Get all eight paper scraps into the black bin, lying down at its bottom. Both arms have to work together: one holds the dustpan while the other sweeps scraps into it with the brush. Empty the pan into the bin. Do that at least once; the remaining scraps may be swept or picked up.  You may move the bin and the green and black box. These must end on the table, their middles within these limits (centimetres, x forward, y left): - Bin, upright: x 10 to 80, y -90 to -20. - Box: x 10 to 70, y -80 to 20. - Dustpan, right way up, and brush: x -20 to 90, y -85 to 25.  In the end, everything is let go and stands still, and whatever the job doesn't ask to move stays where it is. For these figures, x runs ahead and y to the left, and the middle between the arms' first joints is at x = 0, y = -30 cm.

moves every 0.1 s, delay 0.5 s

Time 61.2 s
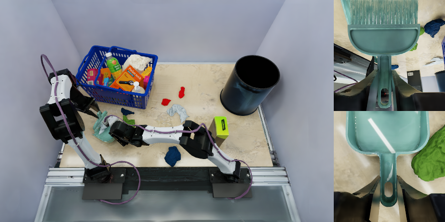C561 R441731339441570540556500583025 L416711359531594484545501590021

L512493487497502495490
L512494488497502494490
L512494488497502494490
L512494488497502495490
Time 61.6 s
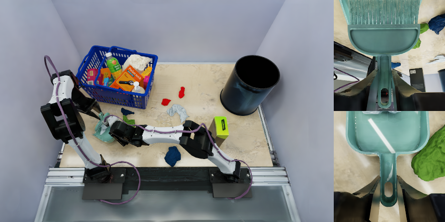C561 R441731339441570539556500583025 L419711357532593481547501588021

L510495489497502495490
L507495492498501497490
L504497496
L502500499
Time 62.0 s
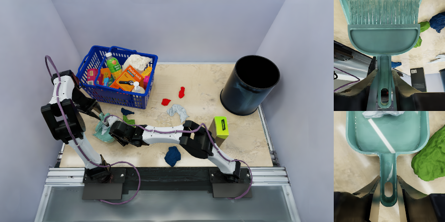C561 R441731339441570539556500583025 L419711357532593481547501588021

L500501500
hold
L499501501
L499501501
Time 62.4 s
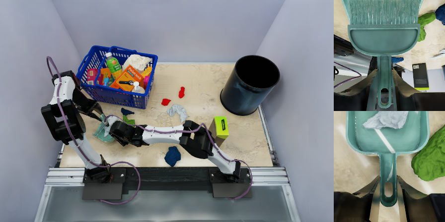C561 R441731339441570539556500583025 L422710354536591479549502587021

L499501501
L499501501
L499501501
L499501501
hold
R499491500503500504490 L492498506504500508490
R498482500505500508490 L485494510508499516490
R501473497508499512490 L479488514512498523490
R505462494510498516490 L474483517515497528490
R507456493511493516490 L471479512514493528490
R503450492510487516490 L468478508514489528490
R499453493508480512490 L465477500512484526490
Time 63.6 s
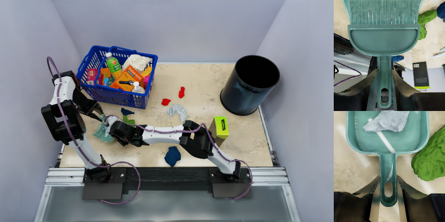C561 R441731339441570540556500583025 L422709354535591478549502587021

R499460493505475508490 L463478494512481525490
R501473495504472504490 L461484488510479523490
R506484498503471502490 L459491485508477523490
R510494497503471500490 L456501485507475522490
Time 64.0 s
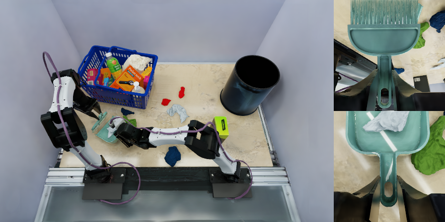C561 R447729338437566541555501584025 L418704355517598489548502588021

R512500493502470499490 L454509487506475522490
R512503490502470498490 L454518487506475520490
R511503490502471499490 L455521490505476519490
R509503490503475499490 L459520495505479517490
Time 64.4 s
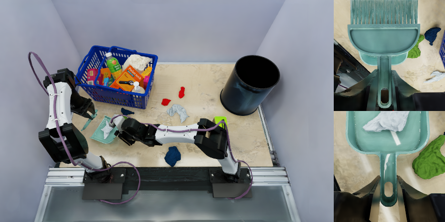C561 R446720336426561529538502593025 L412697351498600501536500593021

R506502492503480500490 L465516498504483515490
R504501494502484501490 L470513500504486513490
R502501496502487501490 L474511499503488511490
R501500499502490502490 L476509499502490510490
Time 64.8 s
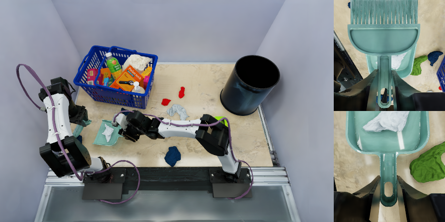C561 R450722337423563511516502599025 L404700342484599501516501599021

R500501500502491502490 L477506499502491509490
R498500499502492502490 L478506500502492509490
R498501499501493501490 L479505500502492509490
R498502499501493501490 L480505499501492509490
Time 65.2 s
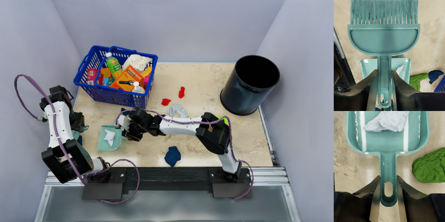C561 R452724336424565500501501600025 L399707338477597499503502600021

R498502500501493501490 L480504499501492508490
R498502500501494502490 L481503500501493508490
R498502500501495502490 L481501502501494508490
R497501499501495502490 L483499504502495508490
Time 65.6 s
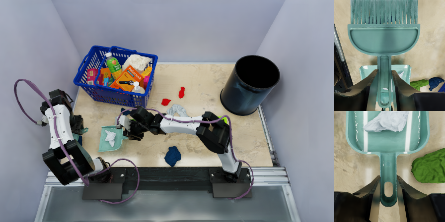C561 R453724336424565497496501600025 L398710336475597497498502600021

R497501498501495502490 L483498504502496508490
R497501498501495502490 L483498504502496507490
R497501499501496502490 L484498504501496507490
R497500500 L486499503501496506490
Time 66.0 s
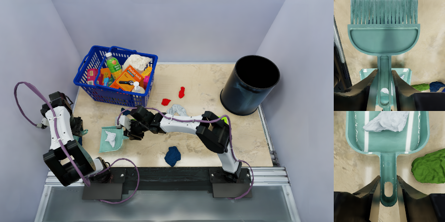C561 R454724337425566495494501600025 L397711335474597496494503600021

R497499501 L490499503500497505490
R497498501 L494500502500499503490
R497497502 L497500501
R497497502
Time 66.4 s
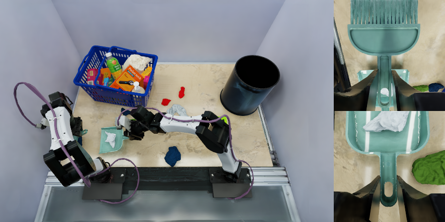C561 R453724336425565493491500600025 L396711335472596496493502600021

R498498502
hold
hold
hold
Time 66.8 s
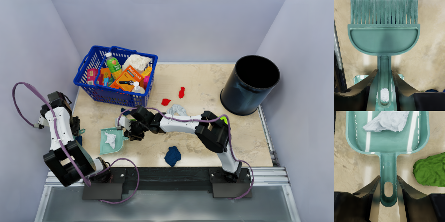C561 R453725336425565492489500599025 L393711336467594496490500600021

hold
hold
R499507499500501493490 L498510504502500500490
R499514499500502486490 L495520507503500501490
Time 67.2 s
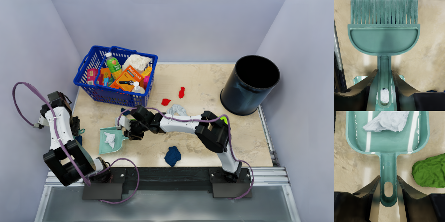C561 R453724336424564492489500599025 L392711336467594496490501600021

R496517498501502486490 L496531506502500500490
R500521497501501487490 L498537502
R506524490500500489490 L504530499500501495490
R507524489500499491490 L509521498500502492490
R507517491500500493490 L518506497501502485490
R506511492500500495490 L528498496502503478490
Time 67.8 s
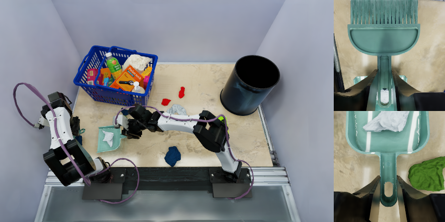C561 R450724339425565493490499600025 L392714336467594497490500599021

R506508492500500495490 L534490494502503473490
R506507492500500496490 L538483495503503470490
R506507492500500496490 L539479496503504469490
R505507492501499496490 L541478496504504468490
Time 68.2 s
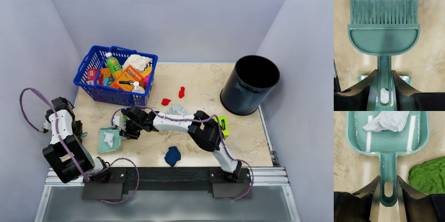C561 R449729339429570494491500600025 L392722335470595495489502599021

R506507492500499496490 L542478496504503467490
R506507494500500496490 L543478496504502467490
R506506497500500497490 L544479499504502469490
R506505499 L543481501504502472490
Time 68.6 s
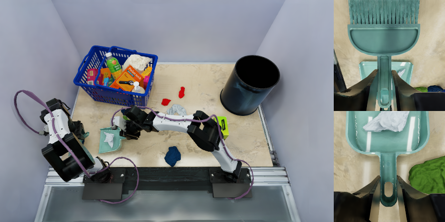C561 R449730339429570494491500600025 L397720334488599497488502599021

R504503500 L540482502504502475490
R504503500 L533484503504501480490
R504502500 L529486503504501483490
R504502500 L527488503503501485490
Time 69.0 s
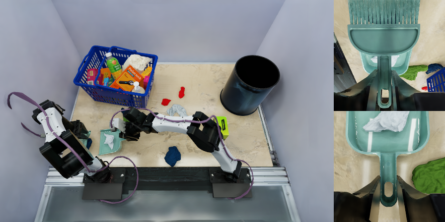C561 R449730337431572494491499600025 L404715333512599499488502599021

R503501500 L526489502503501486490
R502500500 L525490501502501486490
R501498501 L525491500501502486490
R501498501 L526492500501502486490
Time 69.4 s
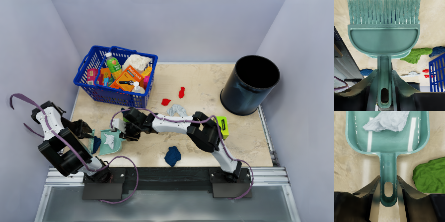C561 R449731337431572494491499600025 L412713333528596501489502599021

R501498501 L525493499501502487490
R501498500 L522493498501502488490
R501498501 L520494497500501490490
L519495497500501490490
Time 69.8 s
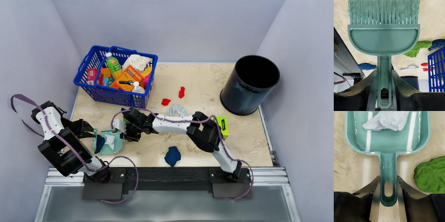C561 R450732337431573494491500600025 L414712334534594503488501599021

R501498501 L518495497500501491490
R500498500 L518495497500501491490
L518495496499501491490
L516496496499501492490
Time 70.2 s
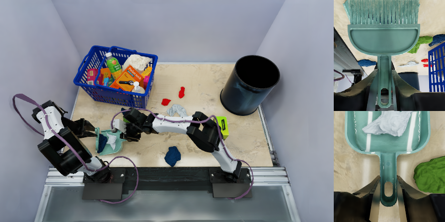C561 R450732337432573494491499600025 L416711335538593504489500599021

R500498501 L511496497500501494490
R500498501 L506498499500501497490
R499498501 L502498499
R499498500
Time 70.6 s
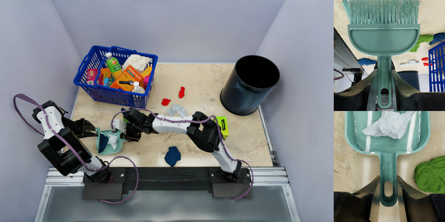C561 R450732337432573494490500600025 L418711335540592504489500599021

R499498500
R499498500
R499498500
R498498500
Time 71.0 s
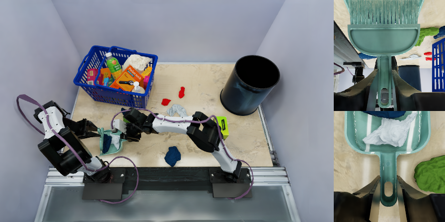C561 R450732337432573494490500600025 L421710334545589503490501599021

R498498500
R499498501
R499498501
R499498501
R498498500
R498490500500500504490 L495498499498498509490
R498482501499499508490 L493495498496497517490
R504472502499500513490 L491489498496498525490
R506462502499500519490 L489484500497498531490
R513458504500503520490 L488483502499499528490
R517456504500505519490 L489485502500499523490
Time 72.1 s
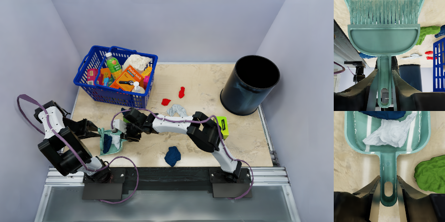C561 R451732337432573494490500600025 L421710334546589503490501600021

R512462503500505516490 L490490502500499517490
R515467501499506513490 L492492503501500513490
R519472500499507509490 L493493504503502510490
R528476498498509506490 L494492506505504509490
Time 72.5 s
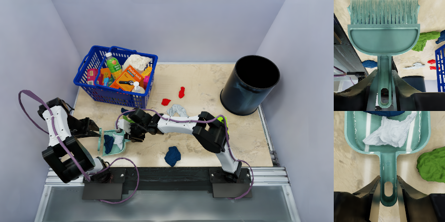C561 R456728335430571494491500600025 L421707333528596500494501600021

R521479501499507505490 L494492506505503508490
R523479502499509504490 L494492507505504508490
R527482502498509502490 L494491507506505507490
R537486500497511500490 L494491507506506508490
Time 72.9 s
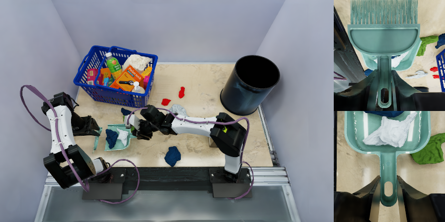C561 R465719336423564499497499600025 L421704333515599499497502600021

R529488501498509500490 L494492506506505507490
R529487501498510501490 L494492506506506507490
R530488501498510500490 L494492506506507507490
R538490500497512499490 L494491507507508508490
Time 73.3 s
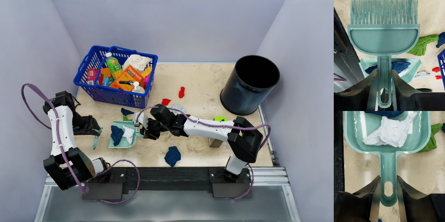C561 R474711334420561504504498600025 L422703333512599500500500600021

R530491501497510499490 L494491507506506508490
R529488502498510500490 L494491508507506508490
R530490503497511499490 L494491508507506508490
R538491503496512498490 L494491508507507508490
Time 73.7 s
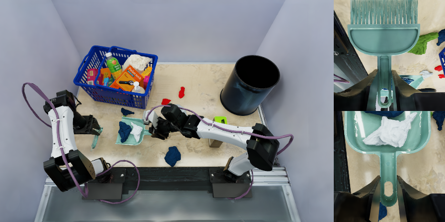C561 R484705334421560510512498599025 L422702333510600502505498600021

R530493503497510498490 L494492508507506507490
R530491503497511499490 L493491509507506508490
R530493504497512498490 L494491509507507508490
R537491505496514498490 L494491510508508508490
